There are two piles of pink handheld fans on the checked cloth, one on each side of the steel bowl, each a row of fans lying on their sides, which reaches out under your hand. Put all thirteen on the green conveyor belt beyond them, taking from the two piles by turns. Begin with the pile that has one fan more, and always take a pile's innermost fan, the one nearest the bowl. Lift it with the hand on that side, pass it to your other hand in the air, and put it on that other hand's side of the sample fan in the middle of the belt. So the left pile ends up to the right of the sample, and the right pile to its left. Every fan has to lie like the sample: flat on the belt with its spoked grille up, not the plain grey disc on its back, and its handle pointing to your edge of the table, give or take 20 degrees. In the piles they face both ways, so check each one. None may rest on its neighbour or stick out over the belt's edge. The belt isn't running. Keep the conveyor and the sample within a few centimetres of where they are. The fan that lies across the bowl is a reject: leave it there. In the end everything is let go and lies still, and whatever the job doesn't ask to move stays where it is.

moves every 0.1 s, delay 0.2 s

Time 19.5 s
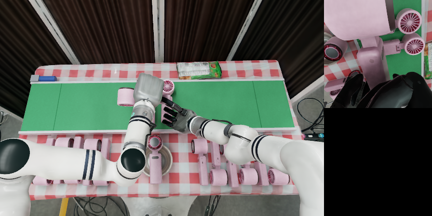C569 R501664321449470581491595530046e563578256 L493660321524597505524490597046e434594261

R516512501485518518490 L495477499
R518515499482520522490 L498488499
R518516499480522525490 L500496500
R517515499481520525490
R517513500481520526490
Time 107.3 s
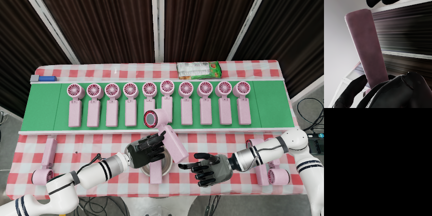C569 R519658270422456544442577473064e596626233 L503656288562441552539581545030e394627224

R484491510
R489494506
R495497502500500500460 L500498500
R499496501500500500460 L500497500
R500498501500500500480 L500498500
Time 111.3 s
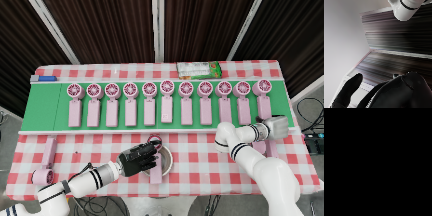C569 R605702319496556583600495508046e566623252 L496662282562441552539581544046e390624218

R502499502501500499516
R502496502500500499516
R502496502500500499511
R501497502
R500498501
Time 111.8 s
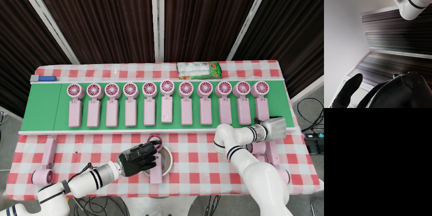C569 R605705319496555583600494508050e562627250 L496662282562441552539581544046e390624218

hold
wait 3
R501489500
R501480500
R502469492496499498500
R499465484492499496500
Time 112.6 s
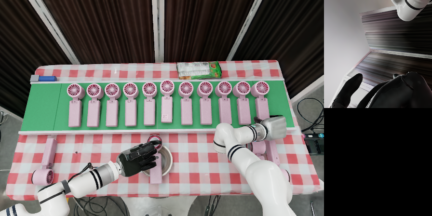C569 R605702319496555583599494509050e564624251 L496662282562441552539581544046e390624218

R496474466482497492491
R491487453474495490491
R490501441468495489500
R490506439466495488500
R489515441468495490500
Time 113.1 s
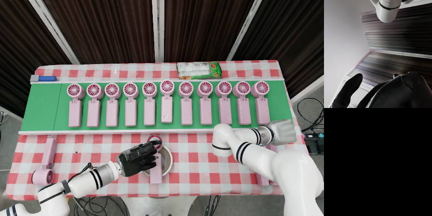C569 R602691301501582558597485520048e570612255 L496662282562441552539581544046e390624218

R489520445471496492500e486521496
R493516461479498495500e490519496
R496512475487499497500
R499505490495500498500
R500503495
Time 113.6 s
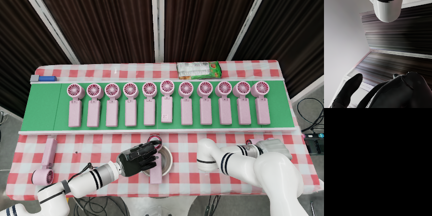C569 R598698278510598518593485533048e564617254 L496662282562441552539581544046e390624218

hold
hold
hold
R501508500
R500516500
R500525499
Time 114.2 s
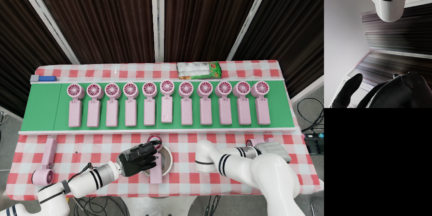C569 R598699277510598516593485533047e563619254 L496662282562441552539581544046e390624218

R500529499
R500524499
R500517500
R501506500500499500464
R500500500500499500464
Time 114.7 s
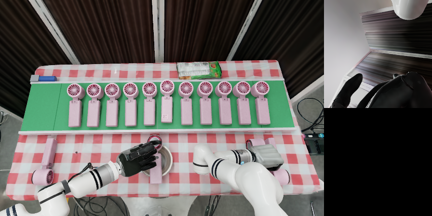C569 R598710277510598516593485532047e558627250 L496662282562441552539581544046e390624218

R501498500500500500483
R502498500500500500483
R501490500500500500483
R502481500
R501467501
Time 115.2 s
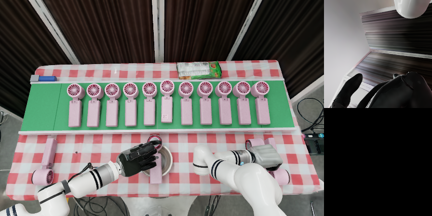C569 R597710277509598516593486534030e560625251 L496662282562441552539581544047e390624218

R499459502500500500490
R490464505498496507490
R480473508496492513490
R464487510494488523490
R453498511492486529490
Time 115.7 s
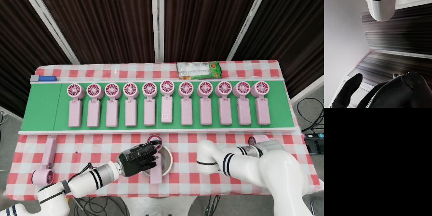C569 R595696278503599514592492538031e568613255 L496662282562441552539581544047e390624218

R446501508491488533490
R443498505490490534490
R440494503490494535490
R439492501489497535490
R439488501489500535490e520506489
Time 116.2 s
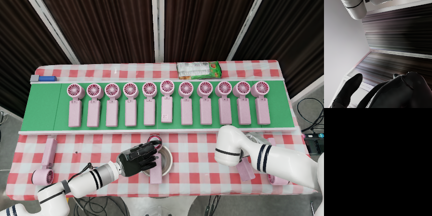C569 R569693281451587492572545553031e582597253 L496662282562441552539581544047e390624218

R438484501490503535490e515514491
R438480501490505534490
R437478501490506534490
R439474504491508534490 L497500496499501499524
R441471505491509534490 L494501492498503498524
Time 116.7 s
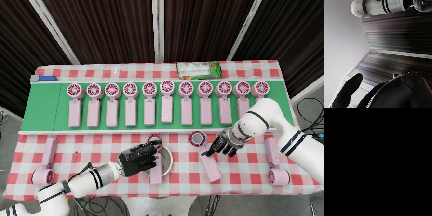C569 R536685280409536479526589538031e590602248 L496662282562441552539581544047e390622220

R443467508493509535490 L487501484495507495514
R444465510494510535490 L481500477493510492500
R447463513496511535490 L476498473493511489500
R449461514498511535490 L476495471493511487500
R457461515500510532490 L483494477495508489500
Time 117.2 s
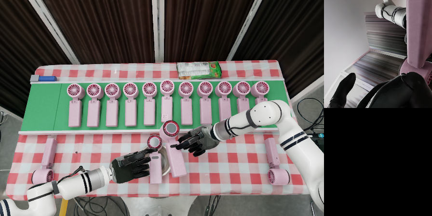C569 R507669283403476492474593527031e588616245 L488663274561440551552579531068e388612226

R462463515501510530490 L490495485498505492500
R475473512501508522490e486531489 L497496493499503496500
R485482508501505514490e488522492 L501499497
R495492505501502506490 L501499499
R499497502
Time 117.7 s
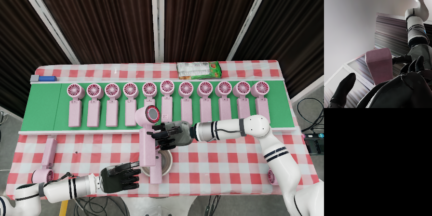C569 R491654289422437503442574533031e584630240 L483661267559436549563574522068e389610229

R500498502
R499497501
R499497501
R500498500
hold
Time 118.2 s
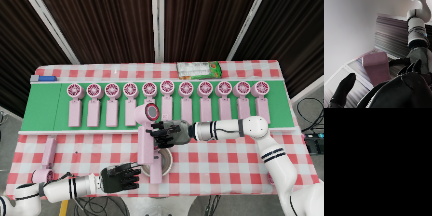C569 R491654289423436504441573534031e583632240 L483661267559436549563574522068e389609229

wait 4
L505495504
L509490507
L512484512
L514483514
L512486511
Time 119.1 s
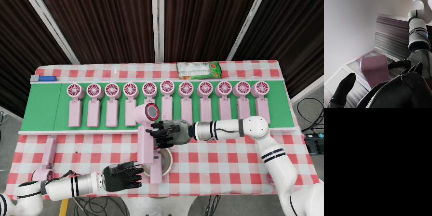C569 R491654289423436504440573534031e583632240 L486658269559436549563574522068e390608231

L507491508
R500498500 L502495504500499501460
R500497500 L501495502500499500460
R500498501 L500498501500499500478
L499500502500499500486
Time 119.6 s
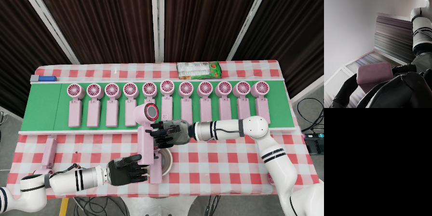C569 R491653289424436504440573534030e583632240 L490653272559436549563574522046e391605233

L499500502500500500486
L499500501500500500486
hold
hold
hold
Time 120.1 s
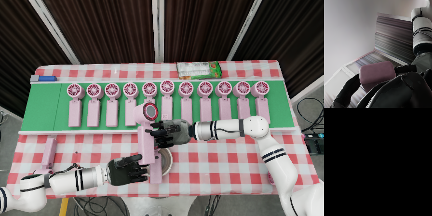C569 R491653289424436504440573534030e583632240 L490653272558435549563574522046e391605233

hold
R501501500500500500525
R502502500500500500525
R512510499500500500515 L494503505501498505490
R521519499500500499505 L490503509502497508490
R523521500 L475510521504494519490
R518517499 L464516528506492527490
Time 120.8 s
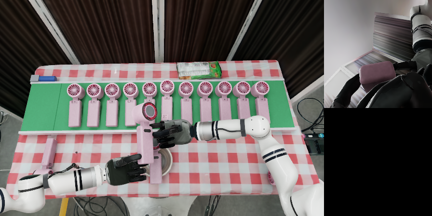C569 R493655289424435502440572534044e583632239 L488654273560438550560577523046e390602232

R510509499 L453519534507491534490
R504505499 L450521533506492536490
R501502499 L447522533506493537490
R501502499 L447521531505494537490
R501502499 L445520529503495537490
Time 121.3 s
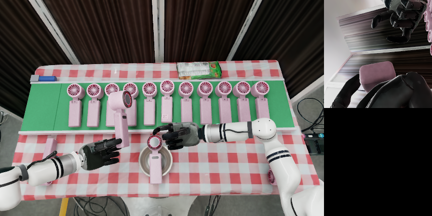C569 R499659289423436503440573534044e583633239 L467665288577471556509593536046e390582231

R501503500 L444520527502496537490
R501503500 L443518526501495538490
R501502500 L443517526501495538490e542486532
L443516524499495537490e546495535
L444515521497495538490
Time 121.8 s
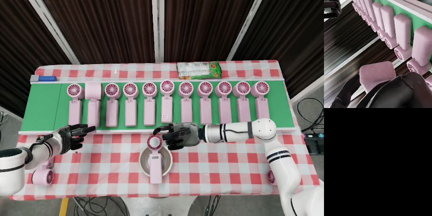C569 R499660289423436504440573534044e583633238 L437676301574521564446576536046e402569240

L444513519496493537490
L444513517495492537490
L446511515494490536490
L449510512493489535490
L461510507495490528490
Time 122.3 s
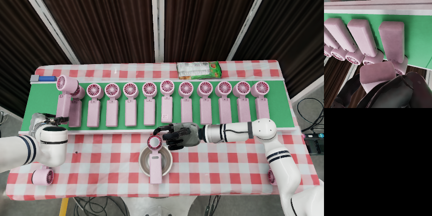C569 R499660289423436504441573534044e583633238 L406682312535564568407528523046e424577255

L471509503496492521490
L485517500497495512490e511546500
L492523499499497506490
L499531498
L500532500
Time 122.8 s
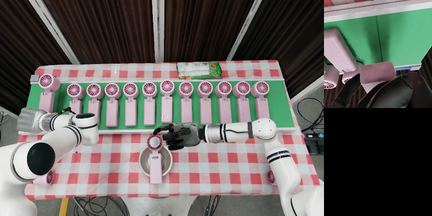C569 R499660289423436504441573534044e583633238 L390688316499576566401492508046e438601260

L501531500
L501528499
L501518499
L501512499
L500503501500501501519
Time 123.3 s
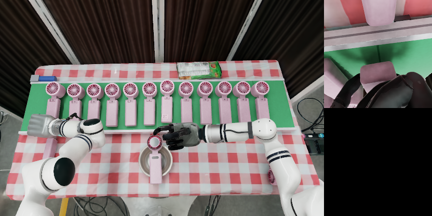C569 R499660289423436504441573534044e583633238 L390703315498576565401491507046e441619256

L501499500500501500519
L500497501500501500511
L500496503
L501498502
hold
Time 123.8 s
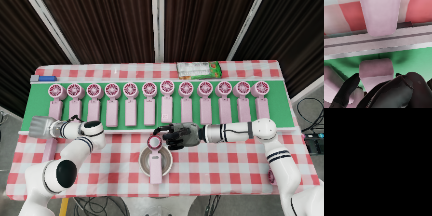C569 R499660289423436504441573534044e583633238 L390704315498576565401491508053e441621255

hold
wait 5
L500492500
L500485500
L498474497499499501500
L498470491497499501500
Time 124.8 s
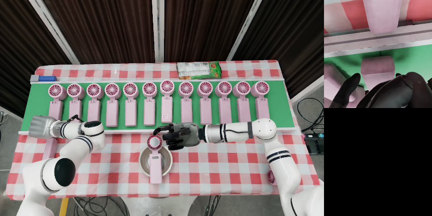C569 R499660289423436504441573534044e583633238 L390702315498576565401491508053e441618256

L497481475493497501490
L496493462490496501490
L496506446486494500500
L495510440485494500500
L496512442485494500500e484501498
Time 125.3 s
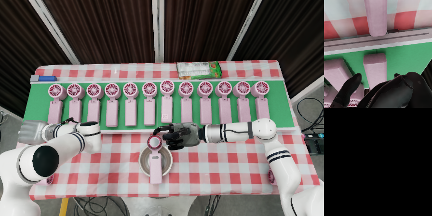C569 R499660289423436504441573534044e583633238 L389694302494583555401490505049e437604260

L497511447486494500500e484505497
L497507464491496500500
L498505476494498499500
L499502490497499499500
L500501496
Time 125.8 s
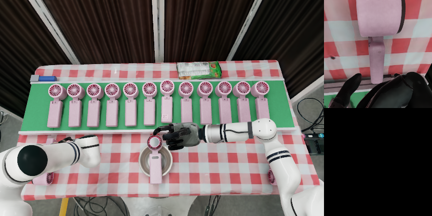C569 R499660289423436504441573534044e583633238 L387699278491593534400490500049e432604260

hold
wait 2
L500509499
L500517499
L501527497
L501531498
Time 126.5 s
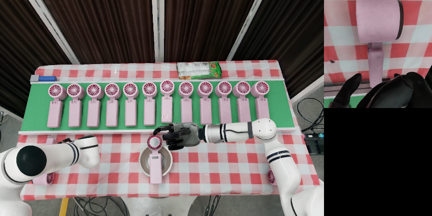C569 R499660289423436504441573534044e583633238 L387701277491594534400491498049e432607259

L501525497
L502517497
R500501501503502499524 L500507499500501500464
R499502503506503497523 L501501499500501500464
R501506507512506491513 L500499499500501500487
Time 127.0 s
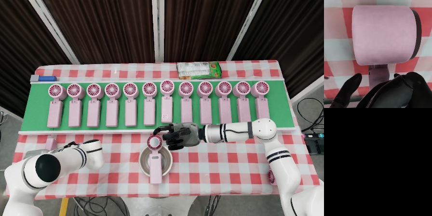C569 R499660289423436503441573535054e585633237 L387711277491594534400491499027e434615257

R502509510518509486505 L500499500500500500486
R504511511525509482500 L499490501500500500486
R505512511528507478500 L500480501
R506509510528503477500 L501466503
R506508507528500476500 L502458503500500500490
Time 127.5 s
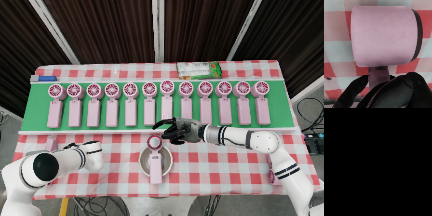C569 R499664294409458497466568565064e594631232 L387708276492594533400492499028e432611258

R505508506527496475500 L516461504496501494490e486458503
R503506504527492474500e498494507 L530469505492502488490e486461500
R503505504526490474500e495496509 L549480507490505481490
R503504503526488473500 L560487507488506477490
R501502501525484475500 L567491507488508473490
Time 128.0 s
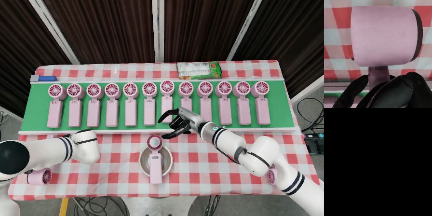C569 R502667297402500482484545588064e598623233 L397693276505597524400504503028e428595259

R500500501525481476500 L567490508489509473490
R497498500525479479500 L567488508491511473490
R494496498525477481500 L568487509492512472490e490498497
R492495497525475485500 L567485508493513472490e489503497
R489493497526474488500 L565485507494513472490
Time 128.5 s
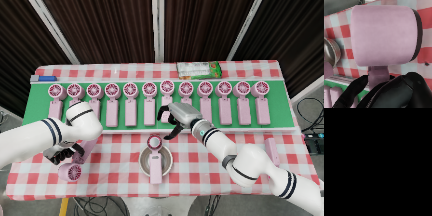C569 R502668297422551465466512593064e596618239 L431688279551586497415551515028e425585258

R489492496524476492500 L565483506496514471490
R489492496522477495500e507496496 L566482507497515471490
R493495497515484498500 L561482505498514473490
R496497497510490499500 L557483504499513474490
R499499498504496500500 L540488502499509482490
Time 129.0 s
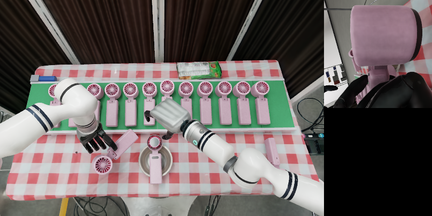C569 R496664296448578466431484570064e597615239 L463679283581551471456586528028e422588258

L527492502500505488490
L512496500500503495490
L505499500
Le499506500
Le499506500
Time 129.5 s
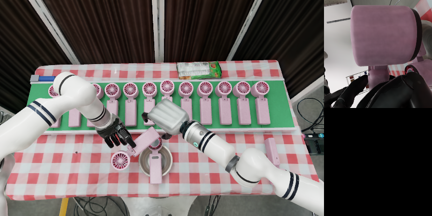C569 R496663296450581468426480565064e598615238 L478674284586531461481593531028e423592258

hold
hold
hold
hold
hold
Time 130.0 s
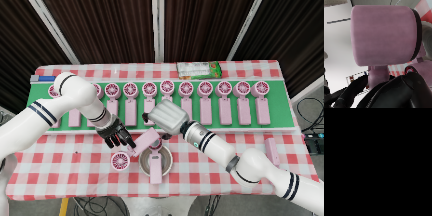C569 R496663295450580468426480565064e598615238 L478674284586531460481593531028e423593258

hold
hold
hold
R497507498
R493513495501501500500
R490518493
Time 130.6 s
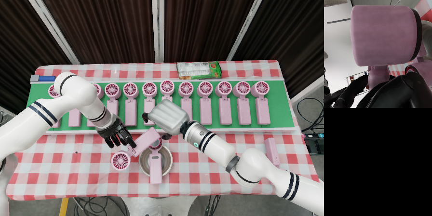C569 R495664295450580467427480565064e597617237 L478674284586531460481593531028e423593258

R487520492
R490516494
R494511497
R498503500501500500460 L500498500
R500499500500500500460 L500497500
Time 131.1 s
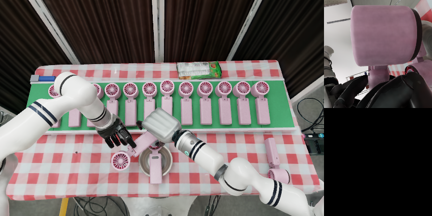C569 R490672292449580468427480565065e594626235 L478674284586531460481593531028e423593258

R501498501500500500480 L501497500
R500498501501500500485 L501498500
R500498501501500500484
R500498501501500500484
hold
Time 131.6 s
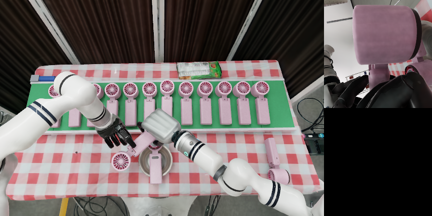C569 R490673291449580468427480566046e594627235 L478674284586531460480593531028e423593258

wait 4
L499499500500500500529
L498499500500500500529
R507499501497502499490 L487496505500500500518
R514497503494504498490 L475493512500499500505
R531494507487509496490 L472493514
